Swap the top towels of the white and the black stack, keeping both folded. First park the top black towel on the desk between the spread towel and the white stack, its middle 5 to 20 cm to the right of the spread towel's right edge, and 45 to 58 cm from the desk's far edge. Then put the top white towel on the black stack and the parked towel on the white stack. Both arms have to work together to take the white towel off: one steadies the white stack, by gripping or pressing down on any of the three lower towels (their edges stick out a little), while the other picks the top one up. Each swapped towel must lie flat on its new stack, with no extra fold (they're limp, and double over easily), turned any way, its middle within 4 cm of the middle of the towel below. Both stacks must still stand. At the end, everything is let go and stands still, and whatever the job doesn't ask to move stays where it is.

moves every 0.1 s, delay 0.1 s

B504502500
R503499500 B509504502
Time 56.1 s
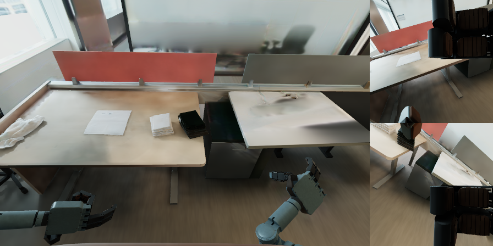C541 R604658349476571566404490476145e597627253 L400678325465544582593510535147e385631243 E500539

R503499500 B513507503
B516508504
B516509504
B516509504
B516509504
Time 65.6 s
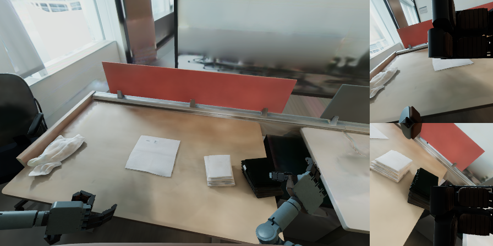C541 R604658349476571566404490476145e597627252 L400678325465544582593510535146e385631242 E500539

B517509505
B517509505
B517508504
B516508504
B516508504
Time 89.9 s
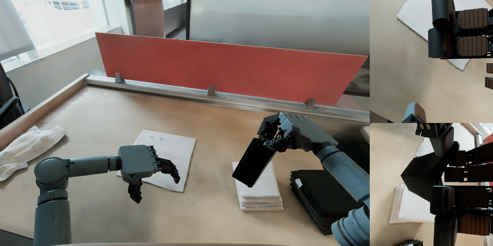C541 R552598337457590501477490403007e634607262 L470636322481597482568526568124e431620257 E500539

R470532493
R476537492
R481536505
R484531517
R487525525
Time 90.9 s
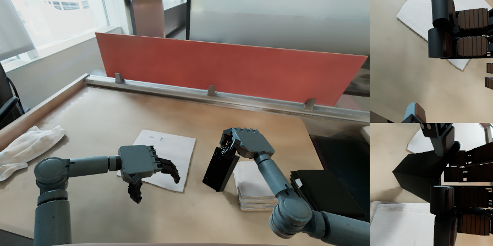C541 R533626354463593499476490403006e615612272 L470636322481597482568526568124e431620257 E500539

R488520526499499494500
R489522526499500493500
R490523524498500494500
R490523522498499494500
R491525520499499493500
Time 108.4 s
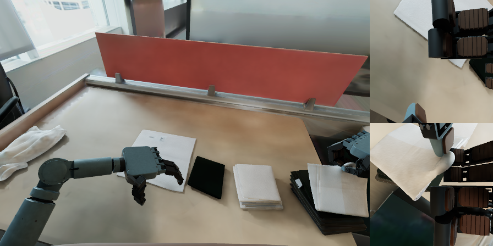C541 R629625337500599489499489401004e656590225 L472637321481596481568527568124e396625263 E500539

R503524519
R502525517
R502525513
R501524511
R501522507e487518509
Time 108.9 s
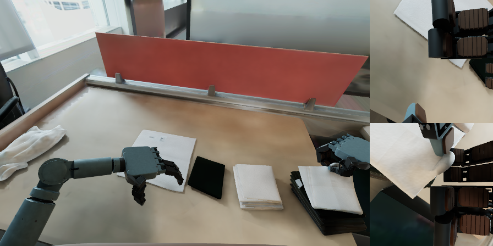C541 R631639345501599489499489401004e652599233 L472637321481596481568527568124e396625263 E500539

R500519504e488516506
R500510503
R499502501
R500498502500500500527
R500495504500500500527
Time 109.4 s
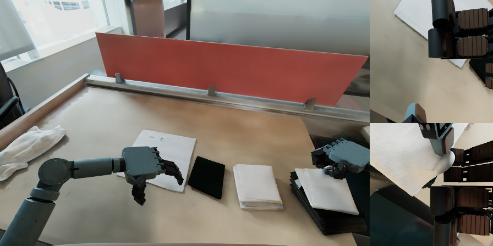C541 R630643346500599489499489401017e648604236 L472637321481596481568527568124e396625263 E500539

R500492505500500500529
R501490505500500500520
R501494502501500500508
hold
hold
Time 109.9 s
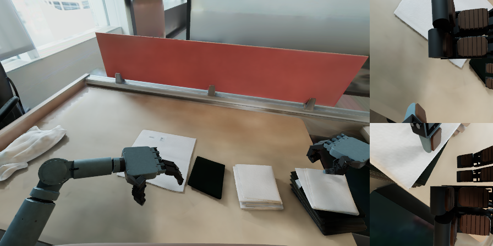C541 R631640348500599490500490401045e649602237 L472637321481596481568527568124e396625263 E500539

hold
hold
hold
hold
hold
R499488500
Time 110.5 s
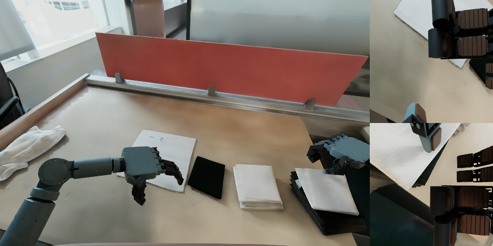C541 R631640348500599490500490401045e650602237 L472637321481596481568527568124e396625263 E500539

R499476501
R482480506
R464487511500501499500
R452496513
R444504515500501499500
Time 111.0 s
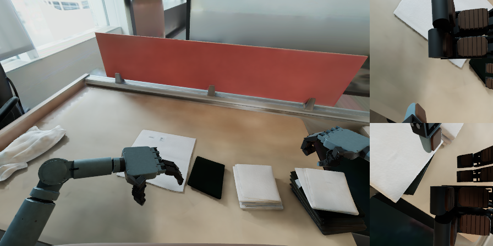C541 R617632352500599489498489401046e650599241 L472637321481596481568527568124e396625263 E500539

R441506516
R441506516500501500500
R441505516
R440505516501501500500
R441506516
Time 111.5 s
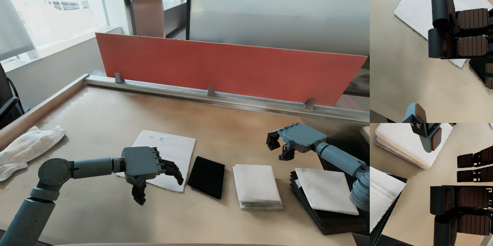C541 R585636361499599489494489401046e643601256 L472637321481596481568527568124e396625263 E500539

R440506516500501500500
R440505517e468500541
R439505516500501500500e462501538
R441505517
R439505516500501501500
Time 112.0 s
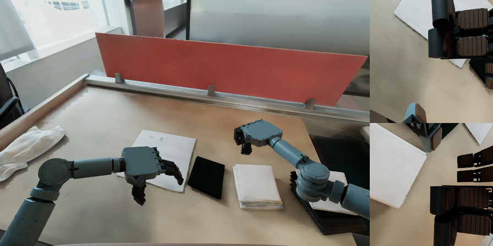C541 R550639372499599489491489401046e622602277 L472637321481596481568527568124e396625262 E500539

R441504515
R443505514500501500500
R453508513
R461511510
R474519506
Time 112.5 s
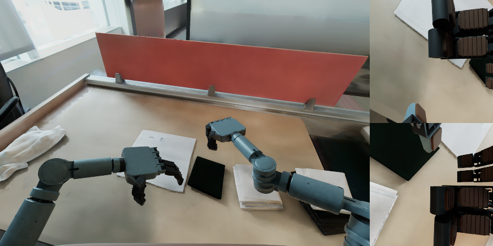C541 R527644379498599489489488401046e600604285 L472637321481596481568527568124e396625263 E500539

R484527503
R494531502
R499532500
R501526500
R501519500
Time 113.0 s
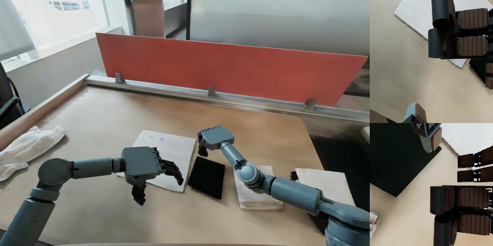C541 R523658380498599489489489401047e590605285 L472637321481596481568527568124e396625262 E500539

R501510500
R501503500
hold
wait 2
R496503500500505500500
R493507499500509500500
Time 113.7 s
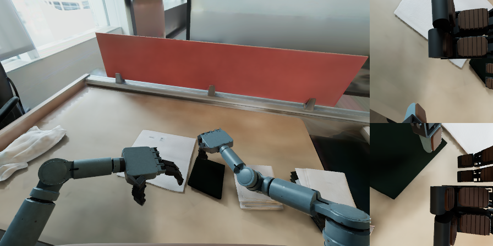C541 R522661380499599489486489402047e586606284 L472637321481596481568527568124e396625262 E500539

R492508497500508500500
R492506498500506500500
R495503499500503500500
R498501499
hold
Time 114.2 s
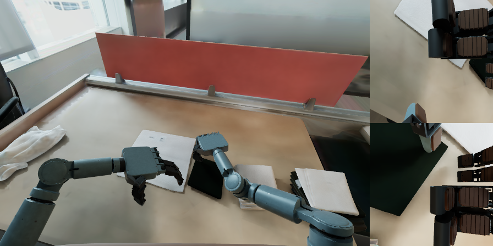C541 R519664379498599489477489403047e577607281 L472637321481596481568527568124e396625262 E500539

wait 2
R500501500
R500502500
R500502500
hold
R500502500
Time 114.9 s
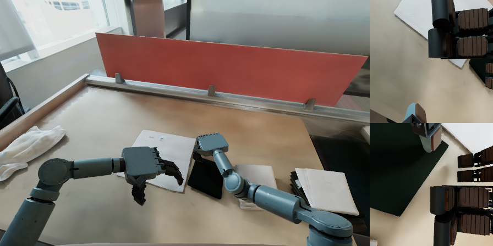C541 R520664379498599489477489403047e577607281 L472637321481596481568527568124e396625262 E500539

R500503500
R500503500
hold
R500502500
R500502500
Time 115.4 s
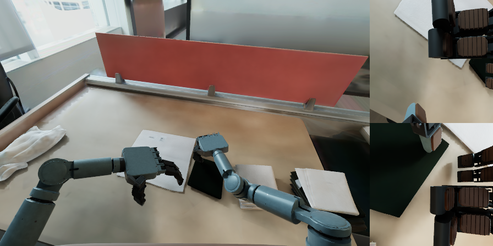C541 R520665379497599490476489403047e576607281 L472637321481596481568527568124e396625262 E500539

R500502500
hold
R500502500
R500503500
R500500500
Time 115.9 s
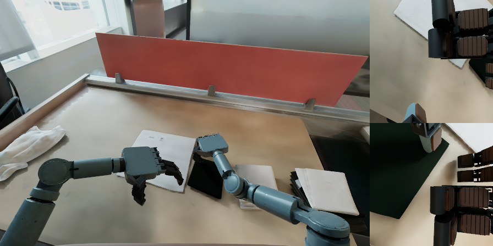C541 R520666379497599490476489403047e575607281 L472637321481596481568527568124e396625262 E500539

R500500500
hold
hold
hold
hold
R499501498500500500490
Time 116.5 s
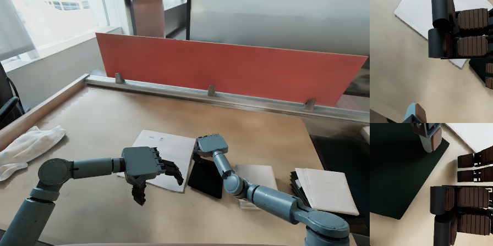C541 R520666379497599490476489403047e575607281 L472637321481596481568527568124e396625262 E500539

R498503496500500500490
R497504495500500501490
R498504496500500500492
R499503497500500500489
R499502498500500500492
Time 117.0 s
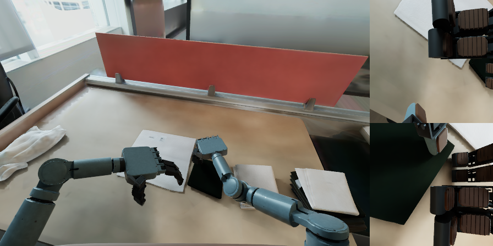C541 R519668377497599490476489403021e575607280 L472637321481596481568527568124e396625262 E500539

R500502499500500500487
R500501500500500500489
hold
hold
hold
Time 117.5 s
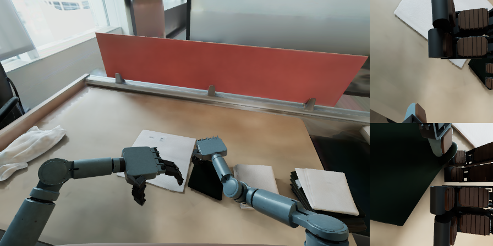C541 R519668377497599490476489403007e575608280 L472637321481596481568527568124e396625262 E500539

hold
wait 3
R500489498500500503500
R501478497501501506500
R502471496502501508500
R501467494502500509500
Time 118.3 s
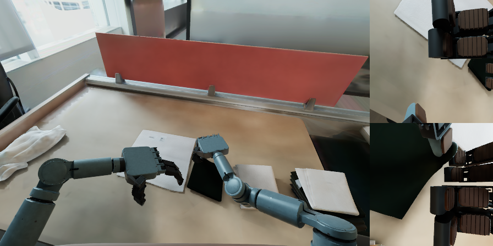C541 R518660375491599492478490403007e583610280 L472637321481596481568527568124e396625262 E500539

R504466490501501510500
R505464487502502510500
R505463483502501511500
R507463479502501511500
R508464475502501511500
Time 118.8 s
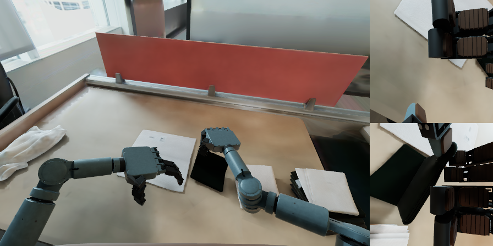C541 R521639368472596496477489403007e596614275 L472637321481596481568527568124e396625262 E500539

R508465471502501510500
R509465468502501509500
R510466466502501509500
R513466468501501506500
R514465470500500503500
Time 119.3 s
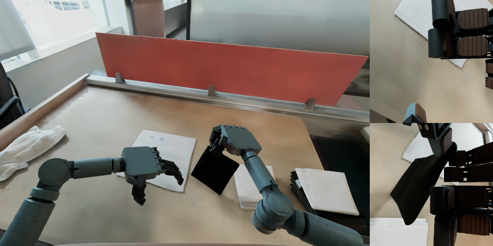C541 R527619351458591501477490403007e605619267 L472637321481596481568527568124e396625262 E500539

R513466474
R513469478
R511475483
R508481488
R504491494
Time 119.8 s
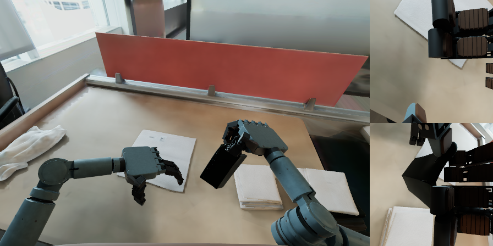C541 R533605340457590500477489403007e609619265 L472637321481596481568527568124e396625263 E500539

R500497499
hold
hold
hold
hold
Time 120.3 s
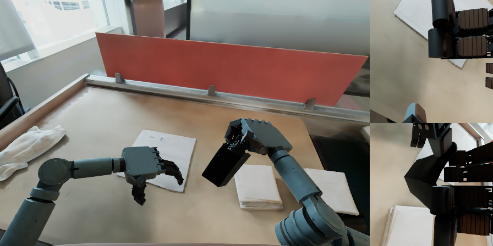C541 R533604339456590500477489403007e609619265 L472637321481596481568527568124e396625263 E500539

hold
hold
hold
hold
hold
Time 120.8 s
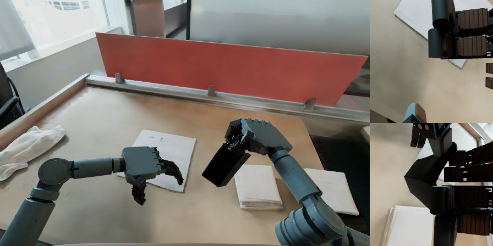C541 R533604339456590500477489403007e611619264 L472637321481596481568527568124e396625262 E500539

R512500495500499500500
R523498491500498500500
R532498489500497500500
R538498487500497500500
R542499486500497500500
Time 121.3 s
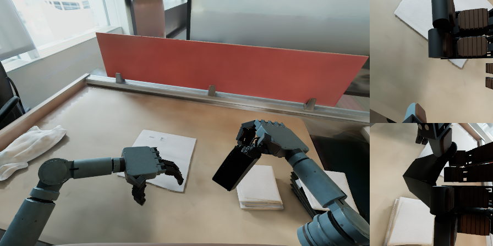C541 R546603335456590499481489402007e624616256 L472637321481596481568527568124e396625263 E500539

R543498486500497499500
R543498486500498499500
R542498485500497499500
R542500485500497499500
R542499486500497499500
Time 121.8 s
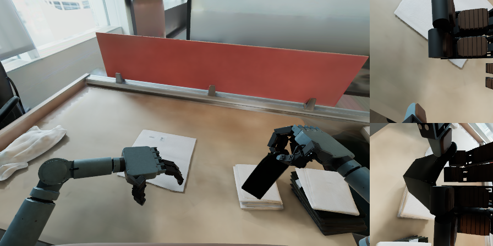C541 R568600326455589496488490401007e645605235 L472637321481596481568527568124e396625263 E500539

R544502487499497498500
R543503489499496499500
R524514506
R505521523
R492519528500501498500
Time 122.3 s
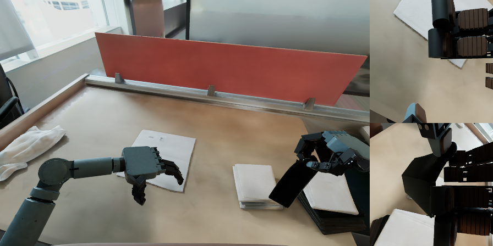C541 R583605327457590493493489401007e651599221 L472637321481596481568527568124e396625263 E500539

R487518529500500497500
R486515528501499496500
R487514528500500496500
R487516527500499495500
R487517527500499494500
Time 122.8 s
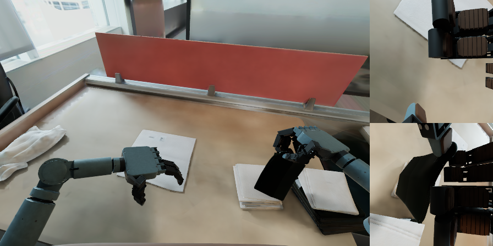C541 R576615342465593493493489401007e646605238 L472637321481596481568527568124e396625263 E500539

R487518526500499494500e491502530
R487519525500499494500
R489522523500500494500
R489525521499499494500
R490525518499499493500
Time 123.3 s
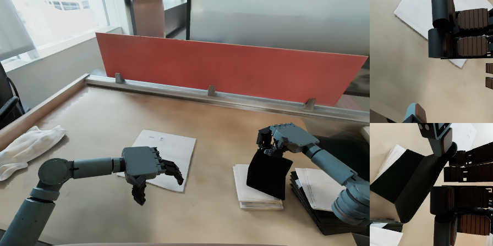C541 R570627355476597491492489401007e639608252 L472637321481596481568527568124e396625263 E500539

R491525517500499493500
R492527515500499493500
R493528513499500493500
R494526509499500494500
R495523507500499495500
